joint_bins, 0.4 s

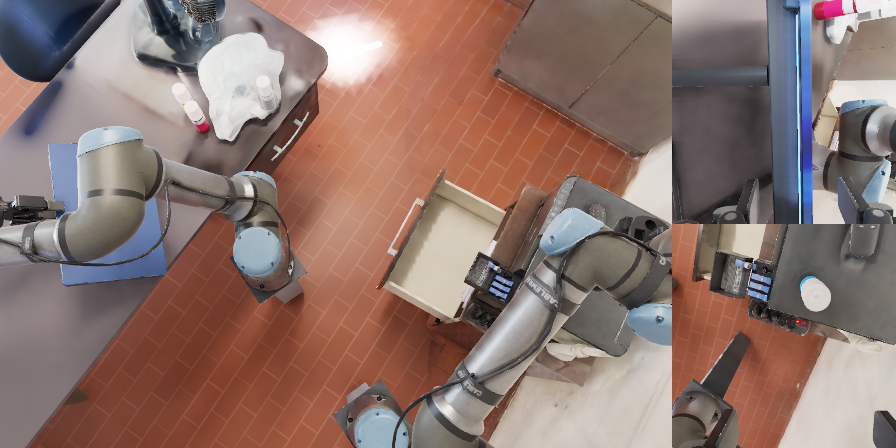R joints -70 -99 -56 -126 87 -22, 492 -244 1111, -13 -11 -99, 67 -74 0, 87. L joints 62 -121 -63 -139 87 86, -336 607 900, 74 -31 -59, 55 -22 81, 55. Camera 32 -33 2105, 13 19 -97, 82 -57 0

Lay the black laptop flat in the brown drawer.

128 128 128 128 128 128 254 128 130 121 131 127 129 162
